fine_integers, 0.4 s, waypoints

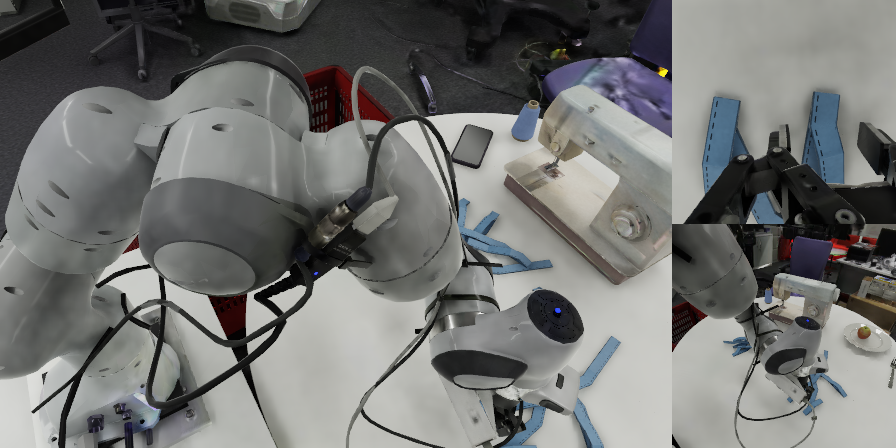R 497 -323 16, 0 2 -100, 21 98 2, 56. Camera 144 -432 843, 31 55 -77, 87 -49 0
49738,-32268,1552,-3261,-31236,-243,5582

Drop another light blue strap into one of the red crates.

49806,-32244,1389,-3472,-31197,-25,5617
